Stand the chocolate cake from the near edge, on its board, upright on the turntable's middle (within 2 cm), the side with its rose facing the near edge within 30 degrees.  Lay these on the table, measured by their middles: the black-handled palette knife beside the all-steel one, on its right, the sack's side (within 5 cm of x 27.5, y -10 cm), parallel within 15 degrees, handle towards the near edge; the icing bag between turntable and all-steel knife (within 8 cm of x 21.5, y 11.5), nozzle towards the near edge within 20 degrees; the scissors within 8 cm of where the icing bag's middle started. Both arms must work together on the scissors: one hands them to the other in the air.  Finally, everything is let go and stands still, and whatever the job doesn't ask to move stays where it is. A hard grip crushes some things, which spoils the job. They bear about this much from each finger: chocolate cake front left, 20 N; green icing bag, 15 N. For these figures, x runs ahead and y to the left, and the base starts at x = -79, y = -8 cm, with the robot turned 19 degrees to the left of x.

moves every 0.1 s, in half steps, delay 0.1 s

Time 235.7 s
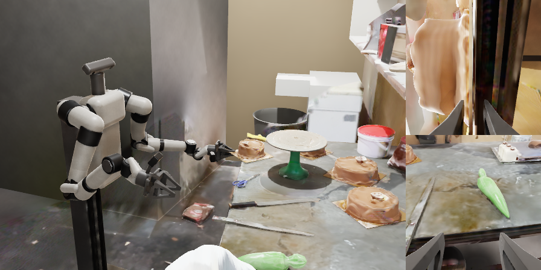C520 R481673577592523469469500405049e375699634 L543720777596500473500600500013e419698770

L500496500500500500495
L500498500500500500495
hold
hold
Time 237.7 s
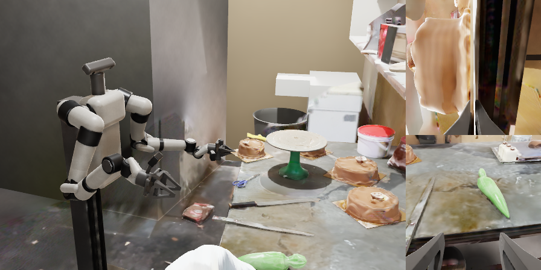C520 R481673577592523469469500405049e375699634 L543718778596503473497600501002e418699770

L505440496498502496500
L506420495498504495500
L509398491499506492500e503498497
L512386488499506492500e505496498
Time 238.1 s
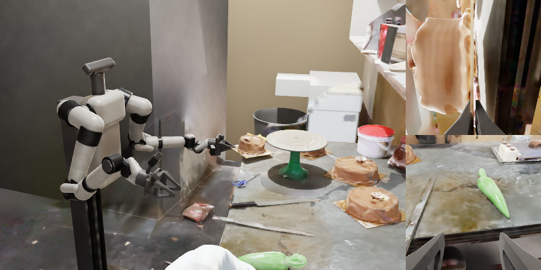C520 R481673577592523469469500405049e375699634 L543708777596505471495600501002e416699770

L514380487498506490500
L513376485498506490500
L516376482499506492500
L519376478500508491500
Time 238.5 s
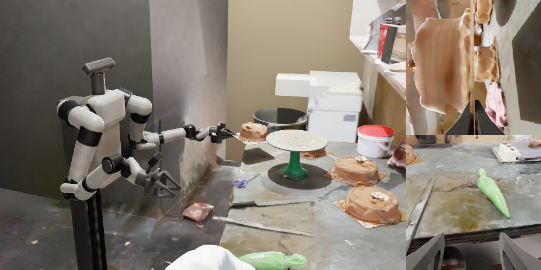C520 R481673577592523469469500405049e375699634 L545690775595505468495600500002e418698770

L532384464500512491500
L541394455499512492500
L547420444499514492500
L549442439499514492500e553470516
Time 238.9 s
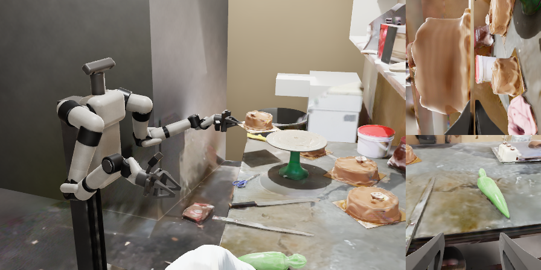C520 R481673577592523469469500405049e375699634 L552674767592503461497600501002e425695772

L539460454498510495500
L539468460499508494500
L546470455499510494500
L541470455499510494500
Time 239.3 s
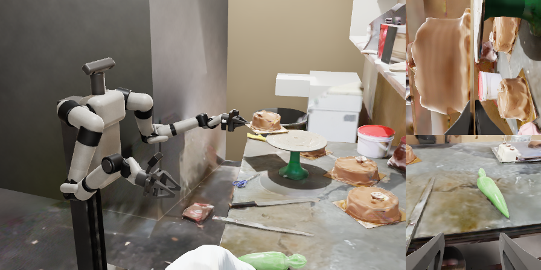C520 R481673577592523469468500405049e375699634 L561674756588504453496600501002e434691773

L540466458499510492500
L545470454497510493500
L539468456499510492500
L534466458499510492500
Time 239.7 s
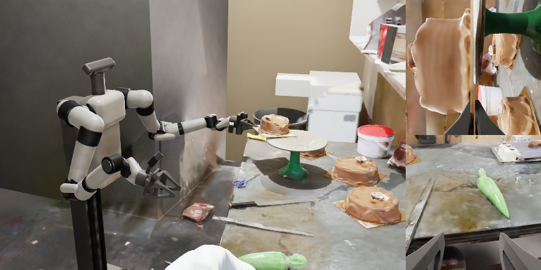C520 R481673577592523469468500405049e375699634 L568675746585504447496600501002e443686772

L532468468499508492500
L529468472499506492500
L523468474499506494500
L519468483498504495500
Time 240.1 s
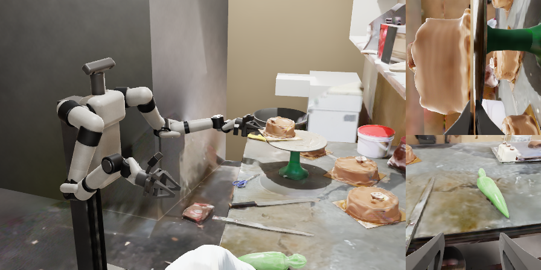C520 R481673577592523469468500405049e375699634 L574675740582504443496600501002e450682770

L514470487497504493500
L512472488497504493500
L511470486497504493500
L511470486498504495500
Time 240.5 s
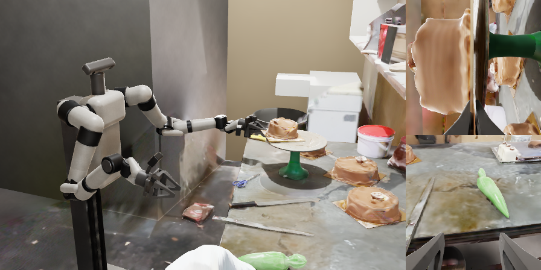C520 R481673577592523469468500405049e375699634 L576675738581504442496600501002e453679768

L512472488498502495500
L512472488497502493500
L507472492497502493500
L503472497498502495500
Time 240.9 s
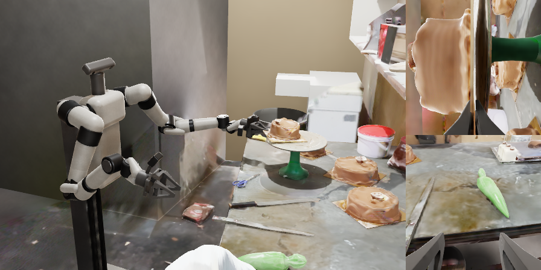C520 R481673577592523469468500405049e375699634 L578675736580504441496600502002e455677768

L501472497498502495500
L503472497498500495500
L503472497498500495500
L501472497498500495500
L501474497498502495500
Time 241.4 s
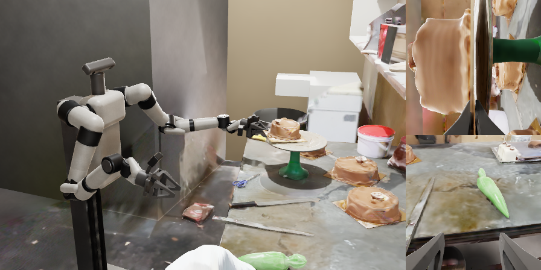C520 R481673577592523469468500405049e375699634 L578674735580503440497600502002e456676767

L502482499
L501490502
hold
hold
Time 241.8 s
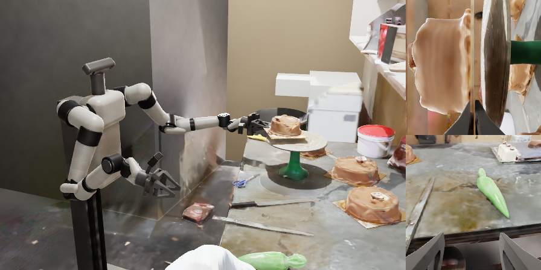C520 R481673577592523469468500405049e375699634 L578671735580501440499600500002e456676767

hold
hold
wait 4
L499508503
L495516504
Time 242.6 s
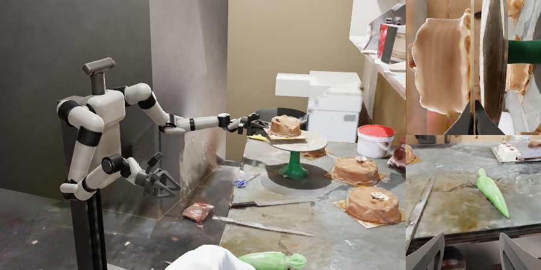C520 R481673577592523469468500405049e375699634 L578671735580501440499600500002e456676767

L498516505
L498520505
L498518505
L495520504
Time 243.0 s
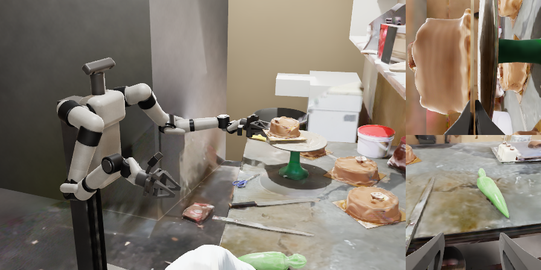C520 R481673577592523469468500405049e375699634 L577674736580500440500600500002e455677768

L497518503
L497516503
L497516503
L497520503
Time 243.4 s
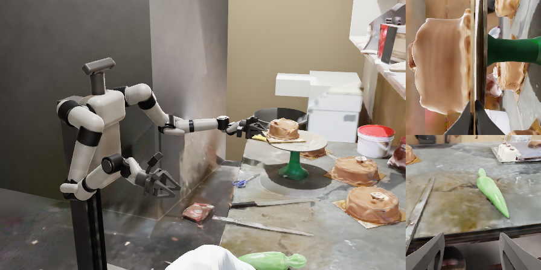C520 R481673577592523469468500405049e375699634 L577676737580500440500600500002e455677768

L497516503
L498512501501498502514
L498510501501498502513
L501512502501500502508
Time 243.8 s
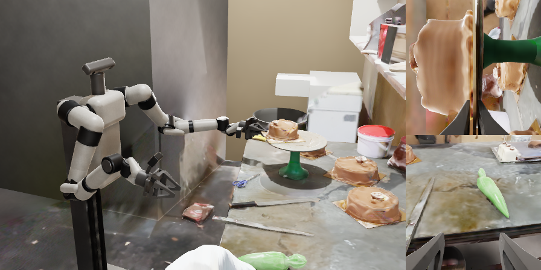C520 R481673577592523469468500405049e375699634 L576675736579499439501600500014e455677768

L502518505
L502518504
L500516500
L500514500
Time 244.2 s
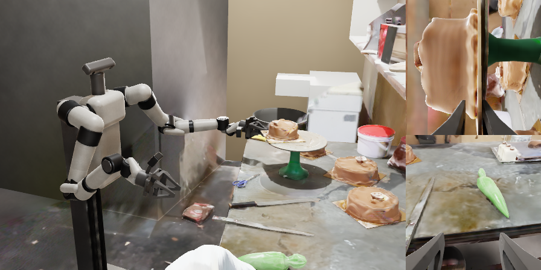C520 R481673577592523469468500405049e375699634 L576676737580499440501600499014e455677768

L501510502
L501506502
hold
hold
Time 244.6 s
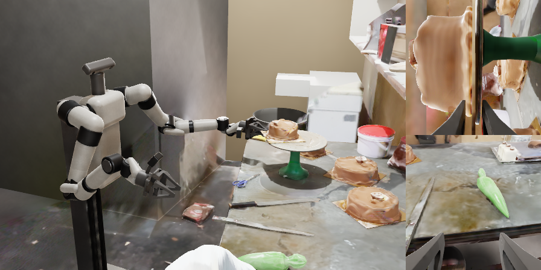C520 R481673577592523469468500405049e375699634 L577677738580499440500600500014e454677768

hold
L489500505
L478498514
L473498519
L475498522
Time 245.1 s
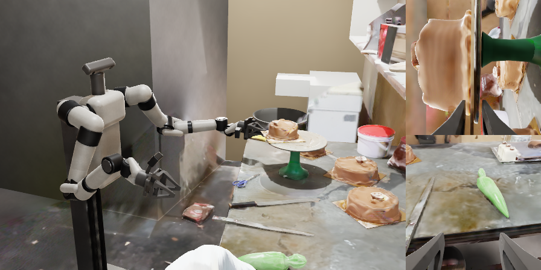C520 R481673577592523469468500405049e375699634 L574677739580500440500600500014e452679769

L485498511500500500495
L494498505500500500495
L498496501500500500495
L498494501500500500495
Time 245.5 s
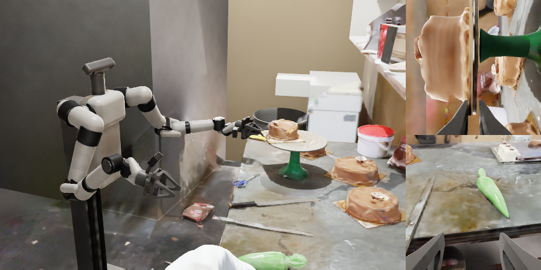C520 R481673577592523469468500405049e375699634 L572677741580500440500600500008e450681770

L498494501
L499498503
hold
hold
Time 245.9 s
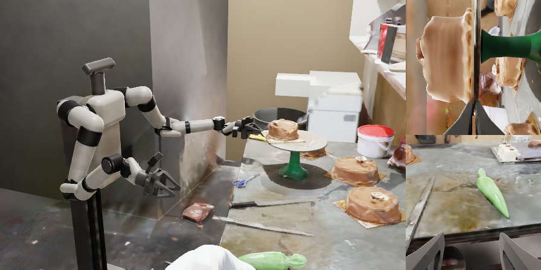C520 R481673577592523469468500405049e375699634 L572677740580500440500600500002e450680770

hold
L501498502500500500496
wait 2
L500496500500500500507
hold
L502490499509500511500
L502482499517500523500
L513480490515500519500
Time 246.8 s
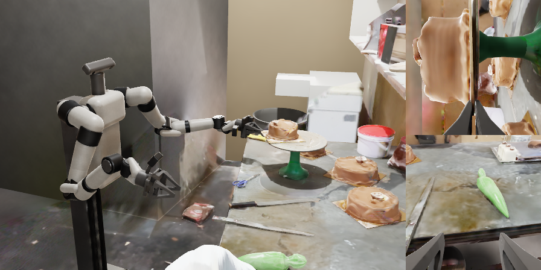C520 R481673577592523469468500405049e375699634 L572675740579510439492600505003e451679771

L523488483512498512507
L534496474505498506500
L537498470
L524496480
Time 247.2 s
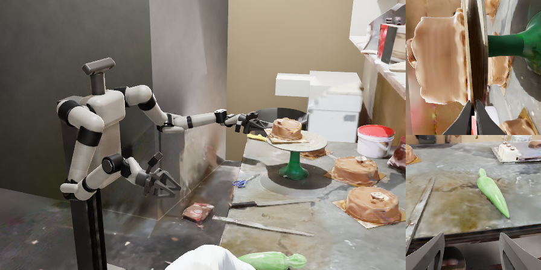C520 R481673577592523469469500405049e375699634 L577674738579518441486598511004e454676771

L521494479
L523496479
L524494476
L515490480499502498507
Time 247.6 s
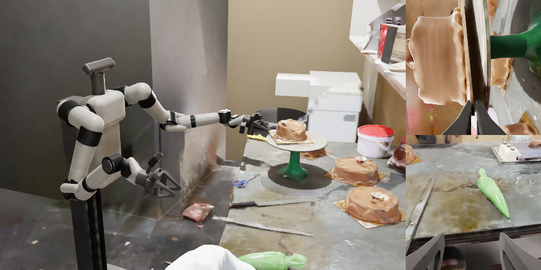C520 R481673577592523469469500405049e375699634 L581675735579518442485598511004e458672769

L513490481
L513490481
L513490479
L512490477
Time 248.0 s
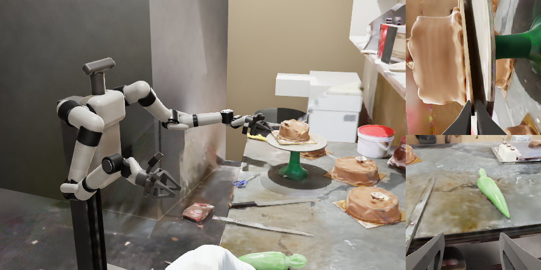C520 R481673577592523469469500405049e375699634 L584675734579519442485598511004e460670767

L512490477
L509490481
L503490483
L501490487
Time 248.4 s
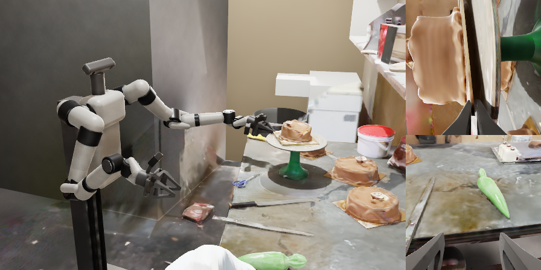C520 R481673577592523469469500405049e375699634 L585675733579519442485598511004e462668765

L501490487
L501492487
L501492487
L502490490
L502492495
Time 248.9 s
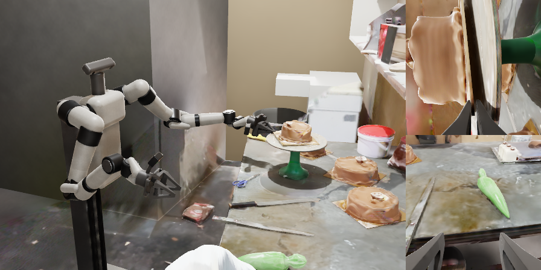C520 R481673577592523469469500405049e375699634 L585675732579518441485598511004e462668765

L501492497
L500492500
L500496500
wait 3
R515506515501496502500 L502496499509500511514
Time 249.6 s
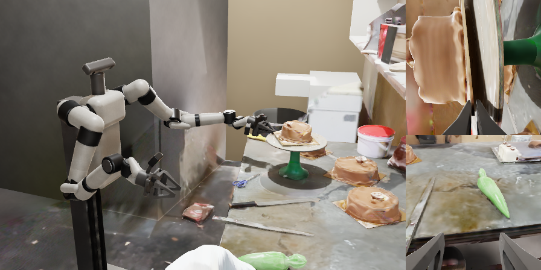C520 R481673577592523469469500405049e376699634 L585675732579518441486598511004e463667765

R530514528500492504500 L504496498518500525512
R552526547501488508500 L504488498524500529506
R560532552500488511500 L503494503525498531500
R569532561500486511500 L497492508520498524500
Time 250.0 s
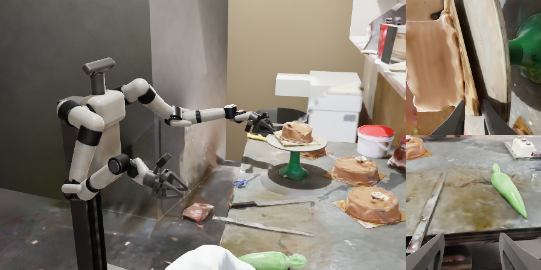C520 R490678587593528478477500403049e378698633 L586675730573541445467591524016e464665766

R568534559499486512500 L490490513514500518500
R568534559498486510500e530478474 L479496522509500509500
R568532559498486510500e535476476 L470496531506498504500
R571532560500484511500 L465502535
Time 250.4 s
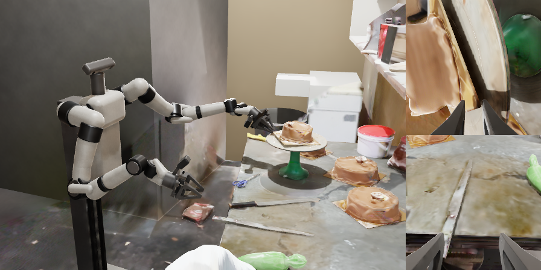C520 R505687601592536489488499401049e385695629 L582671731569548446462588529016e462664769

R574528561500484509500 L465516540502498505500
R574526561499486507500 L461526540502498505500
R573526564500486509500 L457524541504498505500
R573526564500486509500 L444528541498494510500e446532540
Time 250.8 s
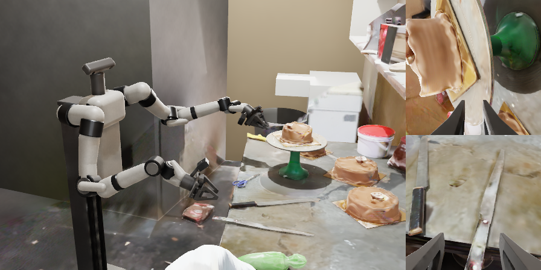C520 R519696614590544499500498400049e395690628 L575671738570547446463588529016e455670775

R575524565501484506500 L432534539491490515500e433544537
R577524569501482508500 L435550516482484523540
R577526573501482508500 L442560493473478532540
R576520571501484506500 L442558473462474537530
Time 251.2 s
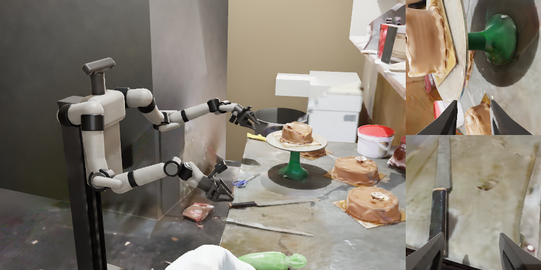C520 R533703627586551508511498401049e408685630 L563675741570548448450586512049e444680777

R570520569501484508500 L442558469456470539510
R555512554502486505500 L442556469456470539500
R542502545501490502500 L441556467456470539500
R522500525 L441554465455470537500
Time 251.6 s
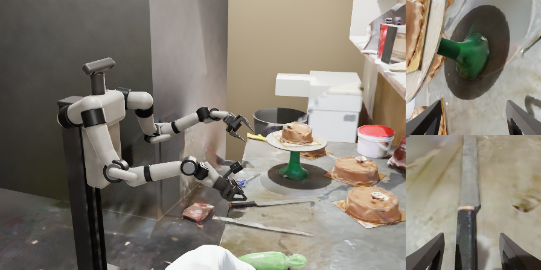C520 R544708636582555515518500402049e418679634 L553683735570549449432568473058e434693769

R509498516 L439554462454472538500
R502496505 L441558461454472540500
R502498505 L442554463454472540500
R502496505 L441548461455472537500
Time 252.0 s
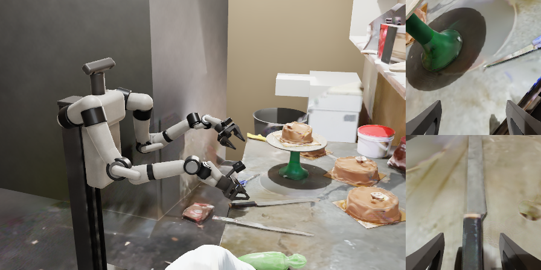C520 R545708638582555516519500402049e420678635 L542692727568550447428535440058e426701757

R502496505 L442548464456470535500
R502498504 L454542470465476529500
L464534479473482523500e476510467
L480518489486492513500e487502490
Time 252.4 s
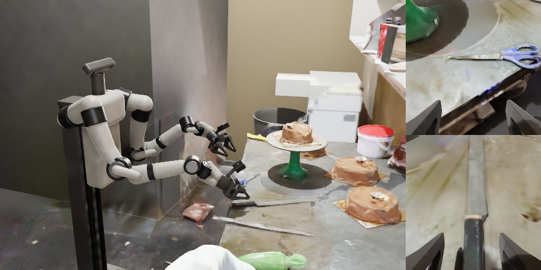C520 R545708638582555516520500402049e420677635 L533699722569550447438504422058e420705747

L488510492494500507500
L492508497
L494508496
L494506496
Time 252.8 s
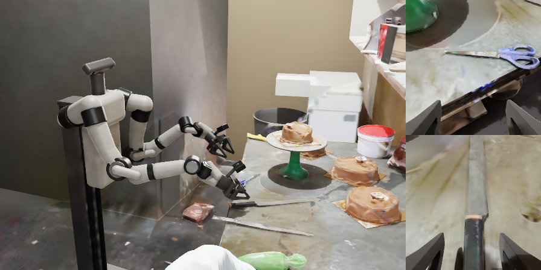C520 R545708638582555517520500402049e420677635 L532700721568550447438501421058e419706746

L494506496
L495506498
L496504500
hold
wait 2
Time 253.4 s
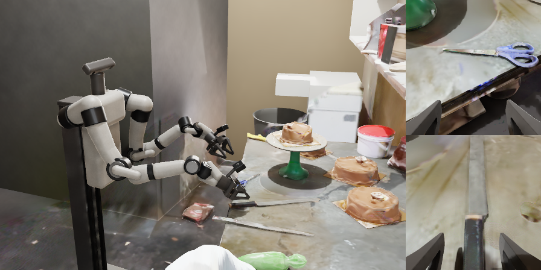C520 R545708638582555517520500402049e421677635 L532701721568550446438500422058e419706747

hold
R503504501
R507508501
R508508503
R508506503
R509506500
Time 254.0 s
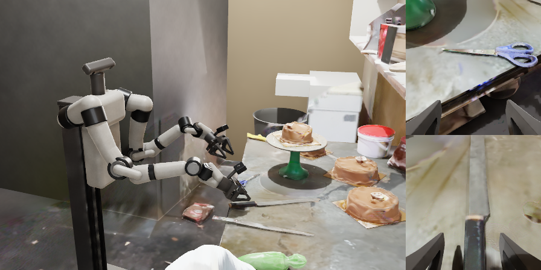C520 R547710639582555517520500402049e422677636 L532701721568550446438500422058e419706747

R506506499
R506506499
R508506499
R508506499
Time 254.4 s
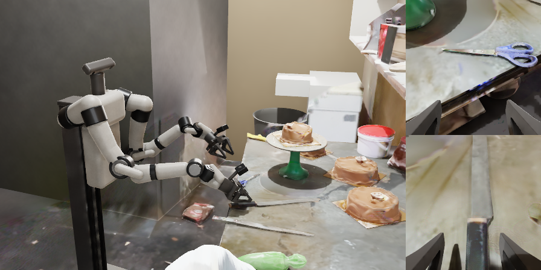C520 R548712640582555517521500402049e423676638 L532701721568550446438500422058e419706747

R507506497
R509506496
R507504497
R508504499
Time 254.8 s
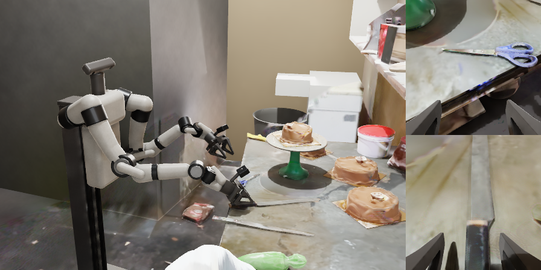C520 R550714640582555517521500402049e425675639 L532701721568550446438500422058e419706747

R508506499
R507506497
R505508496
R505506496
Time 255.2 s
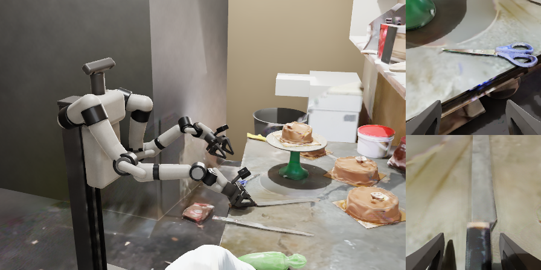C520 R551716640582555517521500402049e426674640 L532701721568550446438500422058e419706747

R503508497
R501508497
R500506496
R500508496
